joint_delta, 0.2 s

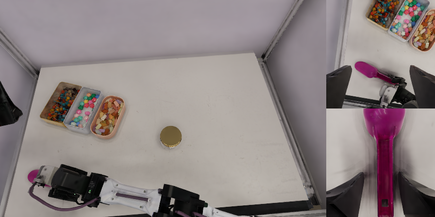R joints 72 152 129 -16 -1 -2, 199 336 19, 20 76 -62, 97 -26 0, 52. L joints 16 88 117 -72 3 5, 330 394 357, 68 12 -72, 18 -98 0, 90. Camera 71 -19 826, 46 -2 -89, -8 -100 -2

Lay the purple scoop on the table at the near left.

R497323330507499496506
